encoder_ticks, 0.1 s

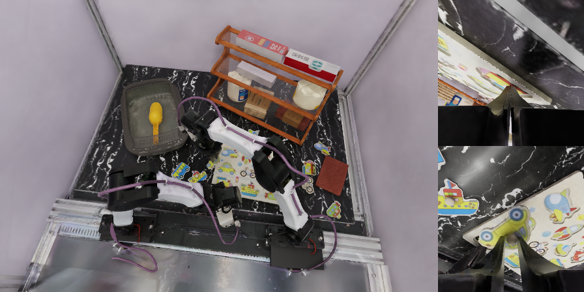R joints 51 125 106 -65 4 -1, 270 13 82, 13 5 -99, 79 -61 7, 12. L joints -77 107 53 -15 -20 80, 174 -28 15, 43 -25 -87, -36 83 -42, 0. Camera -165 -34 975, 48 3 -88, 6 -100 1
2629,3471,3258,1312,2094,2033,12,1172,3267,2650,1883,1817,2957,0

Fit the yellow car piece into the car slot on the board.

2606,3424,3179,1316,1955,1616,0,1171,3279,2626,1873,1851,2939,0
